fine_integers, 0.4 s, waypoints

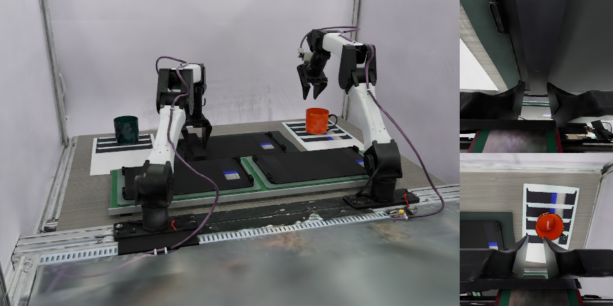R 559 -326 159, 57 1 -82, 1 -100 0, 37. L 441 134 41, 5 2 -100, 3 -100 -1, 49. Camera -914 343 565, 90 -22 -38, -24 -97 0
55887,-32633,15860,-29976,-142,-9296,3686,44100,13388,4091,-31252,-442,-738,4920

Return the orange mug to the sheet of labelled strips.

51996,-30923,18280,-30284,-50,-8366,3764,44591,13341,2479,-31351,-248,-643,4234
